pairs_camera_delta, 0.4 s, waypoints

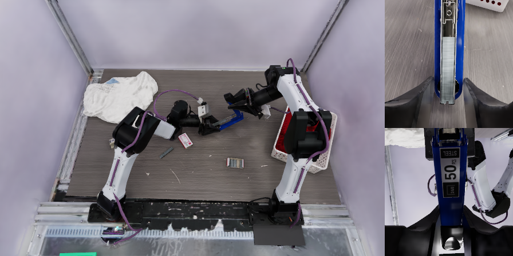R 150 -90 902, -79 35 50, 4 85 -53, 25. L 111 -11 1037, 99 2 11, 4 86 -50, 36. Camera 948, -1 -50 -86

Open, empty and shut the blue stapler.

R: position x=+0 y=+0 z=+0 grip=-25 | L: position x=-2 y=+5 z=+8 rotation rx=-1.1 ry=-1.1 rz=+0.1 grip=-3
